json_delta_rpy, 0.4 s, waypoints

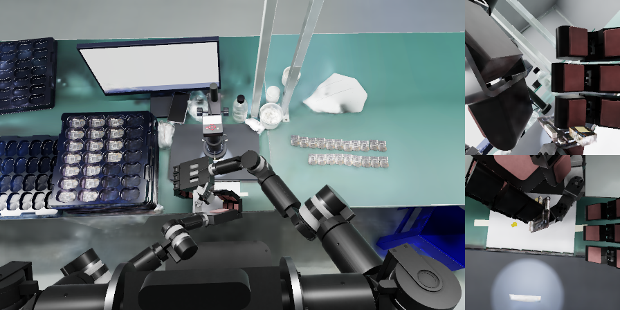R 389 52 107, -79 29 -54, 61 45 -65, 72, tips -30 89 163, -14 164 189, -20 188 165, -17 207 137. L 432 -14 68, 64 21 -74, -37 93 -6, 0, tips -14 -101 156, -23 -89 112, -30 -107 89, -29 -126 65. Camera 60 -48 1466, 34 -2 -94, -4 -100 1

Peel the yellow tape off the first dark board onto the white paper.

{"right": {"position": {"x": -0.7, "y": -7.9, "z": -12.9}, "rotation": {"roll": -0.5, "pitch": 0.5, "yaw": 0.3}, "thumb": {"thumb_x": 0.1, "thumb_y": -0.2, "thumb_z": 0.4}, "index": {"index_x": -0.6, "index_y": -0.5, "index_z": -0.5}, "middle": {"middle_x": -0.2, "middle_y": -0.2, "middle_z": -0.1}, "ring": {"ring_x": -0.6, "ring_y": -0.7, "ring_z": -0.5}}, "left": {"position": {"x": 0.0, "y": -0.1, "z": 0.1}, "thumb": {"thumb_x": -0.4, "thumb_y": 0.0, "thumb_z": 0.0}, "index": {"index_x": 0.3, "index_y": -0.1, "index_z": 0.0}, "middle": {"middle_x": 1.0, "middle_y": 0.5, "middle_z": -0.5}, "ring": {"ring_x": 1.1, "ring_y": 0.5, "ring_z": -0.5}}}
